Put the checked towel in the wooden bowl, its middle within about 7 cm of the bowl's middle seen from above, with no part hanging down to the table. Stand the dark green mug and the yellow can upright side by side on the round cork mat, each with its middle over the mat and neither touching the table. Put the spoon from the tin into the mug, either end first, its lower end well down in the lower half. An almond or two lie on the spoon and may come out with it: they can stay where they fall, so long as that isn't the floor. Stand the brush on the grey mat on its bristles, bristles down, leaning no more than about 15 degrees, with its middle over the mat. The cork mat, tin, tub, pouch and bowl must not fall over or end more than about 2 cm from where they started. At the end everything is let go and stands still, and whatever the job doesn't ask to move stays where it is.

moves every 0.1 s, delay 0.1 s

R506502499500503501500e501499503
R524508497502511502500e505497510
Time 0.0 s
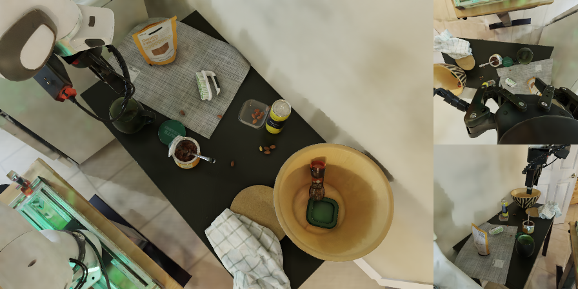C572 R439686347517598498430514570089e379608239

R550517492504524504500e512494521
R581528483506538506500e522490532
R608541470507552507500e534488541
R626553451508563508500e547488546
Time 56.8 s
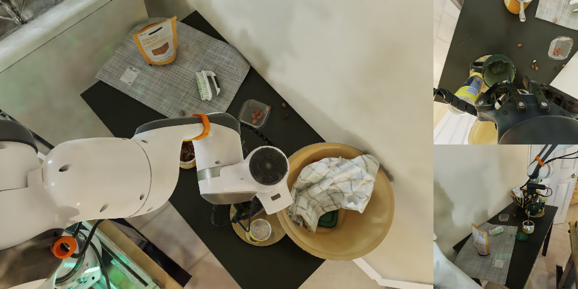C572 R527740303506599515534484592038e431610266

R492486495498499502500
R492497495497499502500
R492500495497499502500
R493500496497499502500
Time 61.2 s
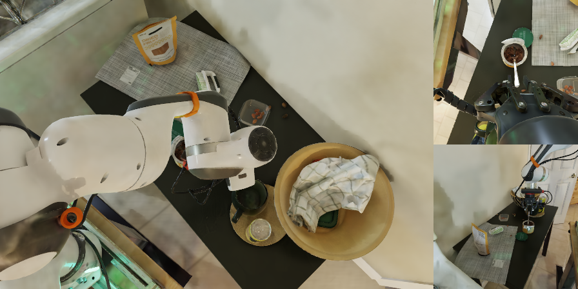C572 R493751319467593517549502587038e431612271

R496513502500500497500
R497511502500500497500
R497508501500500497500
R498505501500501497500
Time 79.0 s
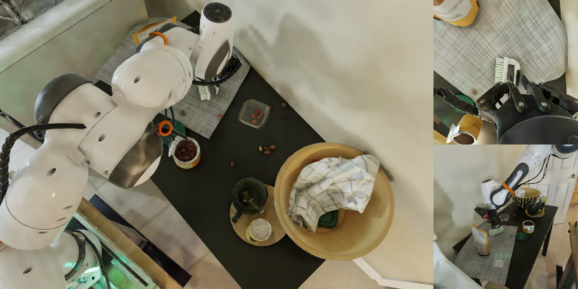C572 R497770390497600501595502532030e450641301

R505509499
R505510499
R505510499
R505507499
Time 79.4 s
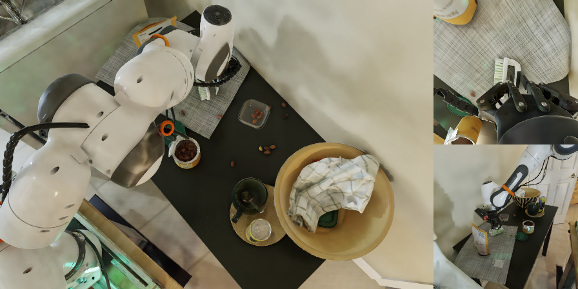C572 R497772390497600501595502532030e451643302

R506505499
R506502499
R506501499
R505501499
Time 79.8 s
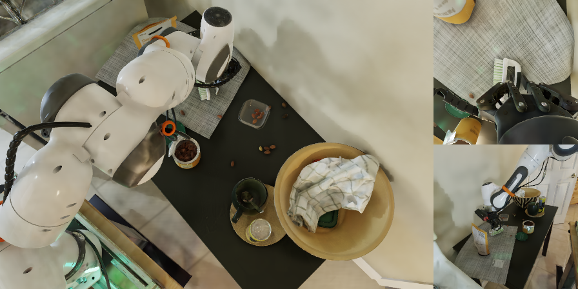C572 R497773391497600501595502532030e451643302

R505501499
R503501499
R502501499
hold
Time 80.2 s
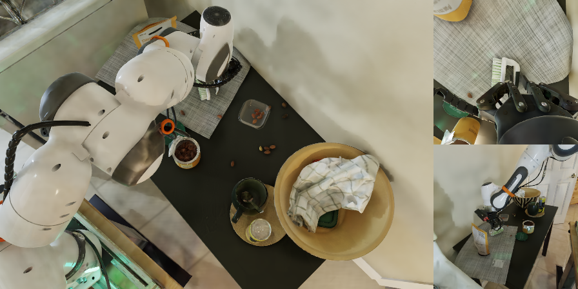C572 R498773390499600500595501532030e451644303

hold
hold
hold
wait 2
R500500500501501500471
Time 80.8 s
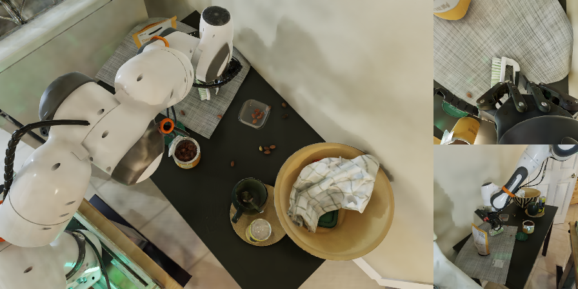C572 R498774390500600499595500532030e450644303

R500500500501501500471
R499500500500501500474
R499500499500500501485
R499500499500500501486
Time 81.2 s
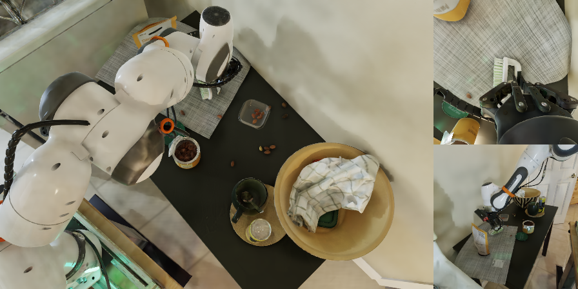C572 R498773391500600500595500532015e451644303

R499500499500500501486
R499500499500500501486
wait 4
R499492499
R499483498
R499472496
R498460493
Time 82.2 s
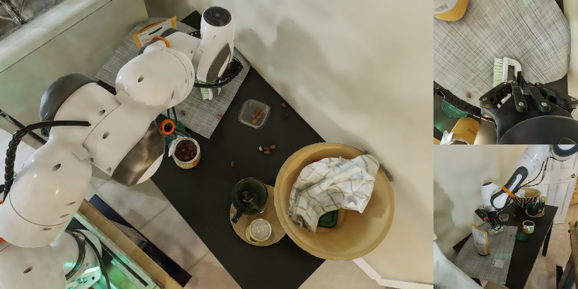C572 R499772390500600501595500531015e450643302

R498454490
R496452486
R494464486
R492477487
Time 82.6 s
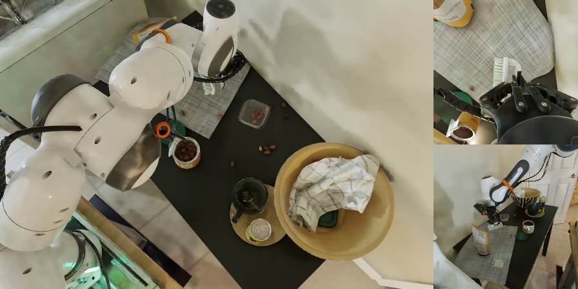C572 R501762390500600501595499530015e449639299

R490487489
R490493491
R491494493
R494493494
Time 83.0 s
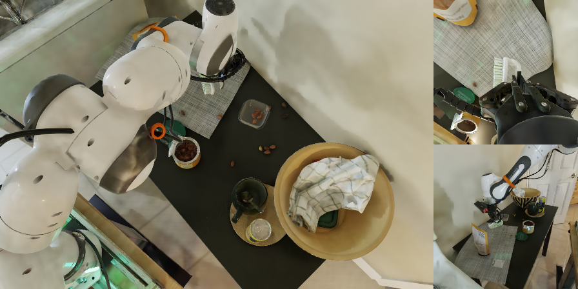C572 R500760388499600500595500531015e448636298

R496492496
R498494497
R500497499
hold
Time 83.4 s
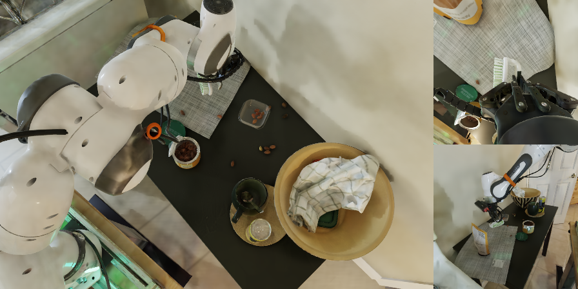C572 R499758387499600500595501532015e447634297

R501502501
R501503501
R501502502
R501502502
R501502502
R501502502
R501502502
R501502502
R499501504503496499490
R498500505506492498490
R495498506511486498490
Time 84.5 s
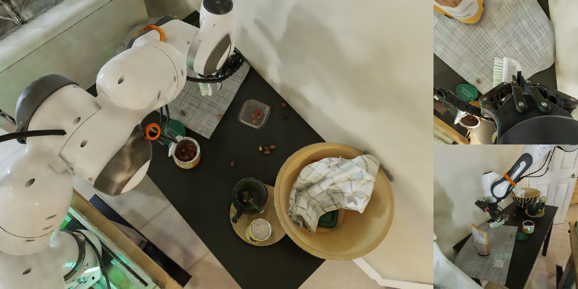C572 R499758387499600500594501534015e447634296

R493496505514482497490
R491494502516480496490
R490491500516479496490
R488489499516479496490
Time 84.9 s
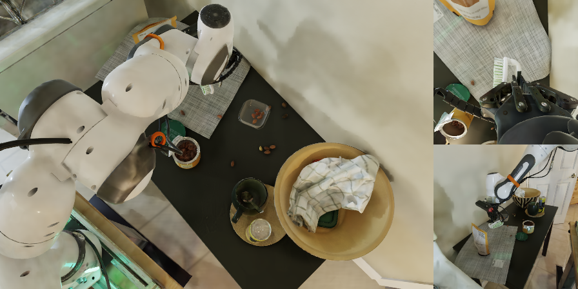C572 R497759391500599516586492551015e449633292

R487488499516479496490
R487488500516479495490
R487488500517479495490
R487489500517479495490
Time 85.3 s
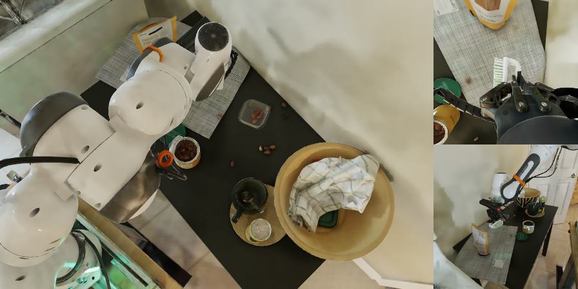C572 R495757392498596529574482565015e452631286

R488490501517479496490
R488493503517478496490
R489495506517478496490
R489496509518479497490
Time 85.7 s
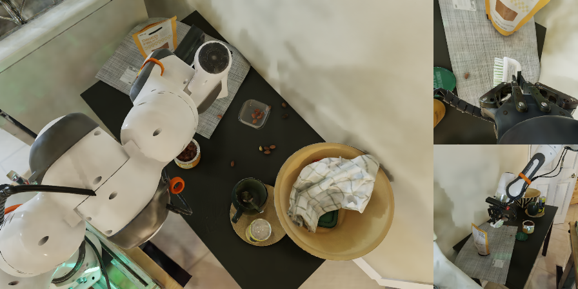C572 R491754391493590543557469576015e457632277

R489497510518479497490
R489496511519479497490
R489496512519479497490
R489496512520479497490
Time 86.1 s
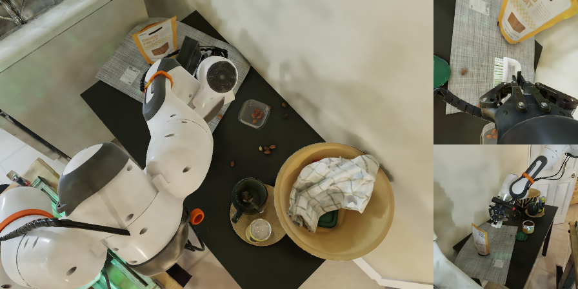C572 R488752392483582554536454581015e467640266

R489496513520479497490
R488497513520479497490
R488497512519478498490
R489497512519478498490
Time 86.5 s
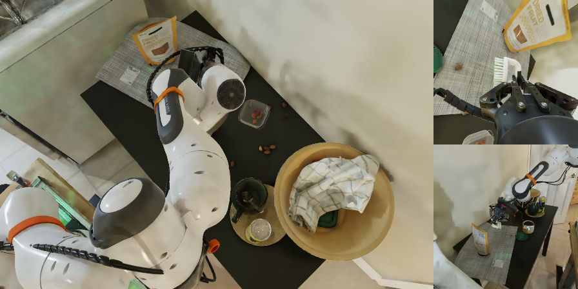C572 R484752394473573563517439578015e474652256

R491497513519478498490
R492498513519478498490
R492499513519479498490
R492499513519479498490
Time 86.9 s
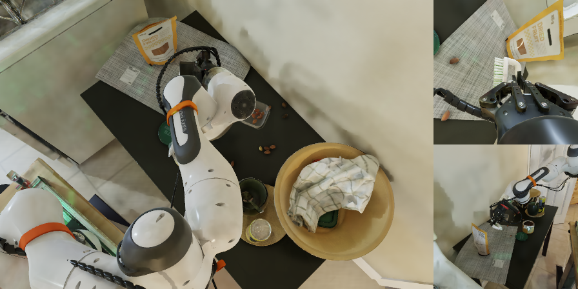C572 R480751396459563566498427568015e479667249

R492500513518479498490
R492500513518479498490
R492501512518479498490
R492502512517479498490e502540513
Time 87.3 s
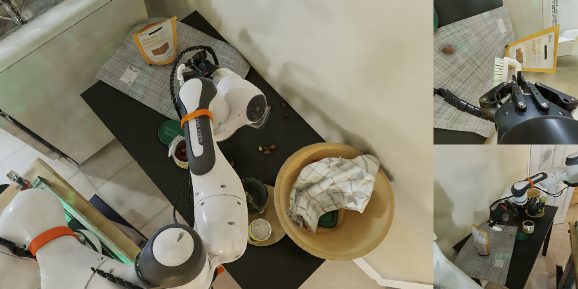C572 R477750398446552566483416552015e481681246

R493503511517479498490e501531519
R493505511515480498490
R493506512514482497490
R496511512509488498490
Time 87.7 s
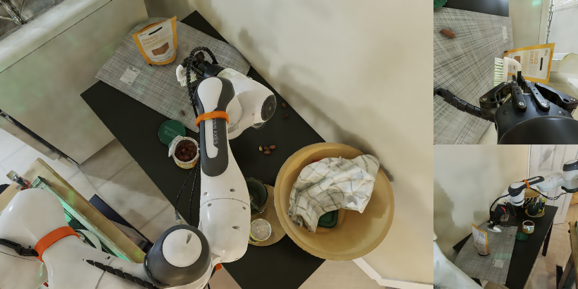C572 R474750398434543561471410533015e481689249

R498516510505493499490e500501524
R499518507502496500490e501493522
R500520504
R502519501498498498490
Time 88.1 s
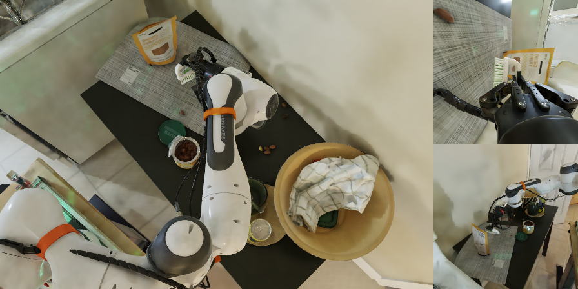C572 R473753401430537561472407524015e481692253

R503518500497498497490
R503517499496498497490e501480516
R502518499496498497490e501478517
R502518499496498497490
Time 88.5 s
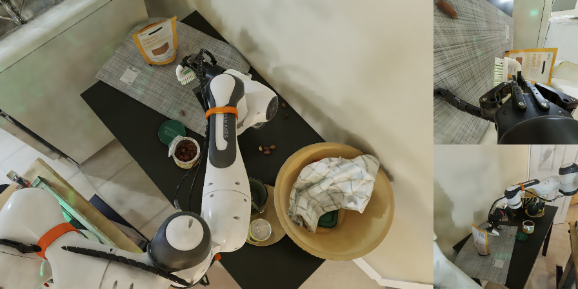C572 R473755401429536561473407523015e481692254

R503515499495498496490
R503512499495499496490
R503510498495499496490
R502510498495499496490
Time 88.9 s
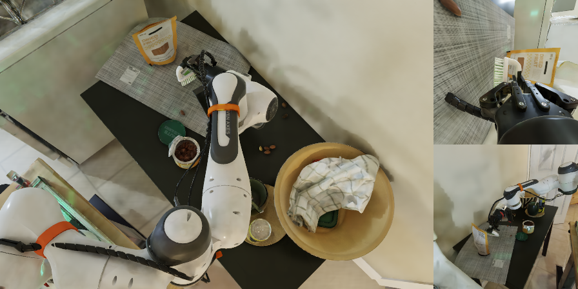C572 R473756401429536561472407523015e481691256

R502510498495499496490
R501511498496499496490
R501509499496499497490
R502506500497499498490
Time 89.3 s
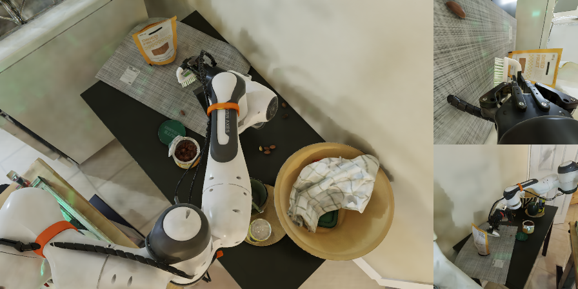C572 R473758401429539559470408525015e481689257

R502503501
hold
hold
hold
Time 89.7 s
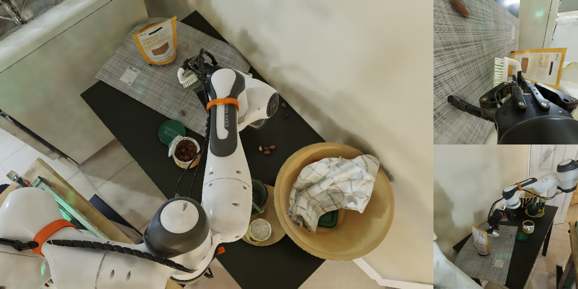C572 R474759401430542558468409526015e481687259

hold
hold
hold
R499498500
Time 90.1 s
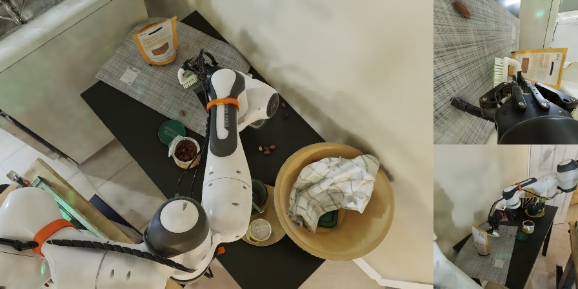C572 R474759401430542558468409527015e481687259

R499498500
R499498500
R499499500
R499499500501500501530
R499499500501501501530
R500498500501501501529
R500498500501501500519
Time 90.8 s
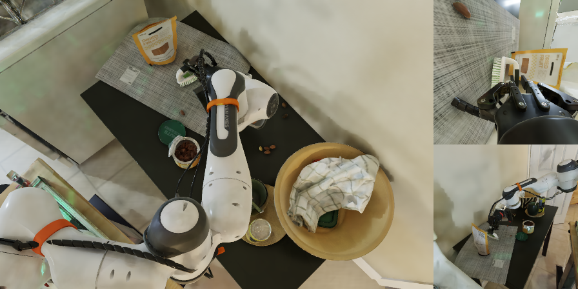C572 R474759401430541558469409527035e481687258

R499498500501500500510
R499499501
R498499500
hold
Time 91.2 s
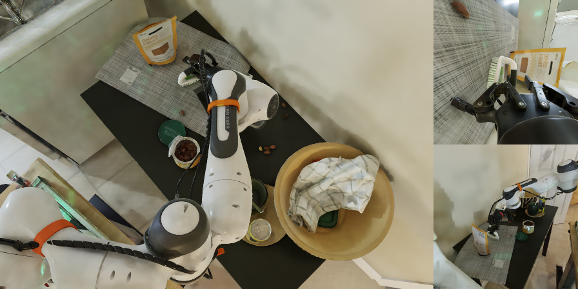C572 R474759401430540559469408526044e481688258

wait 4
R510500491
R520499484
R528495476
R534492472e500485487
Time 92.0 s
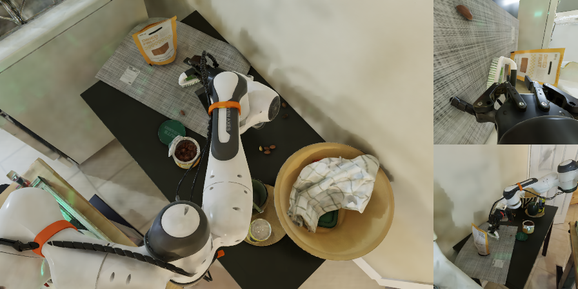C572 R476758399430540559469408526044e481687256

R532474474e500473487
R528456479
R522447484
R517446487497499498500
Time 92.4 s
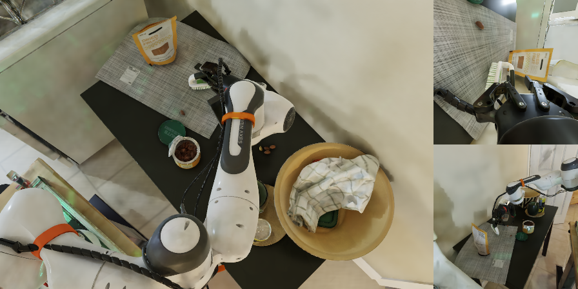C572 R486749391430538560470407523044e481684250

R509464491496499499500
R502481494496499500500
R498494497496500500500
R497499498497500501500
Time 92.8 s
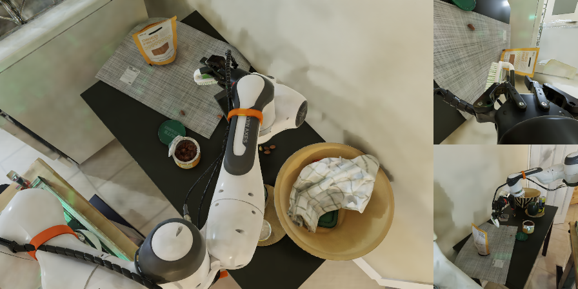C572 R488740389430540559468408523044e481678248

R499500499497500501500
R500500499497501501500
R501500498497501501500
R501501498
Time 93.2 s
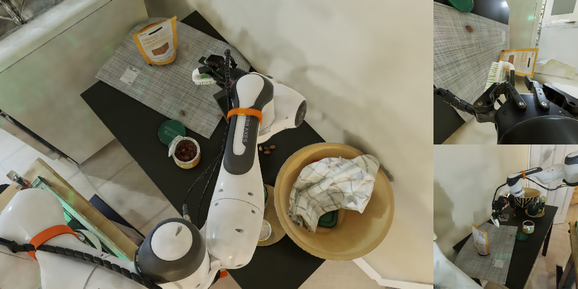C572 R488740389430539559470408524044e481677248

hold
hold
hold
hold
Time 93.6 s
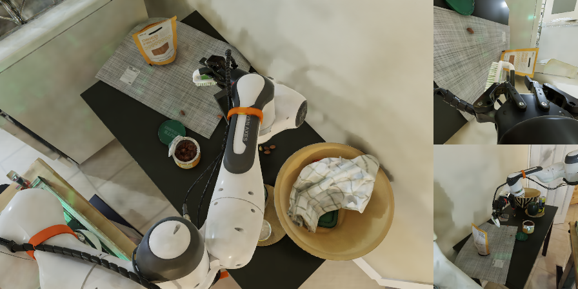C572 R488740388430540559469409526044e481675249

hold
hold
hold
hold
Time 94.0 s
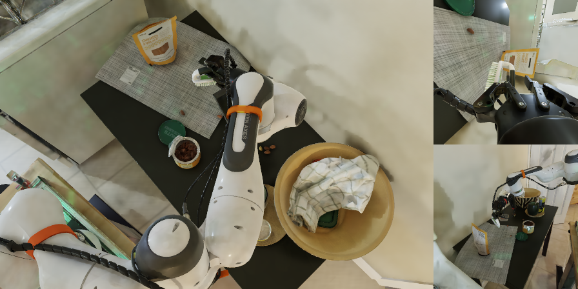C572 R488740389430541558469409527044e481675249

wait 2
R501499501501500500460
R501499501501500500460
R501499501501500500460
R501499501501500500470
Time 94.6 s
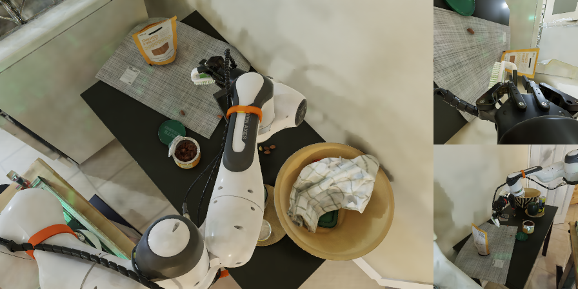C572 R488740389430541558469409527026e481675249

R501499501501500500480
R501499501501500500485
R501499501501500500485
R501499501501500500485
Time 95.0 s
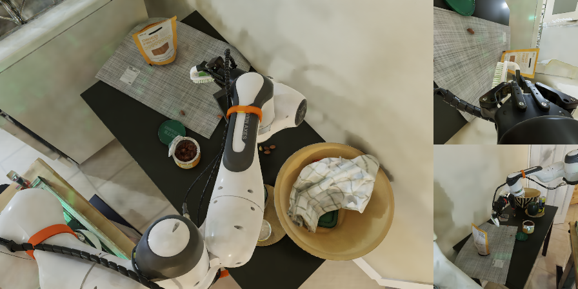C572 R488740389430541559469409526015e481675249

hold
hold
hold
hold
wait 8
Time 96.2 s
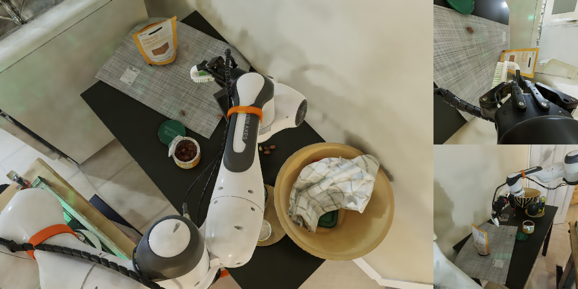C572 R488740389430540559469408526015e481676249

hold
R491508504
R483515509501500501490
R472523514502500503490
R467529518502500503490
R468531518502501503490
R473530516
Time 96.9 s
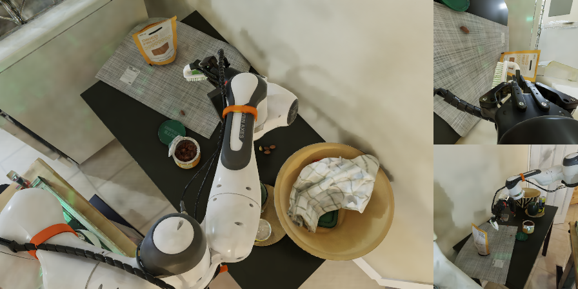C572 R481744392427536558472407523015e481679251

R480526512502502501490
R486522508
R492520504e500498507
R496519502e500494507
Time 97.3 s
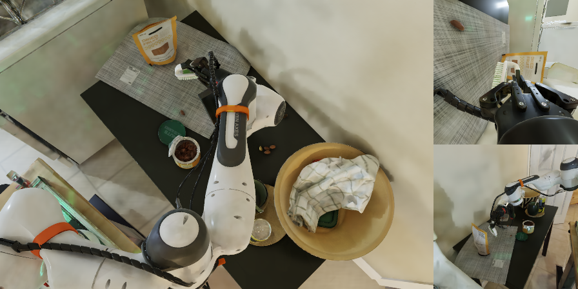C572 R474752396427532560475405521015e482685253

R498517501
R499516501498501498490
R501513501498501498490
R502513501498501498490
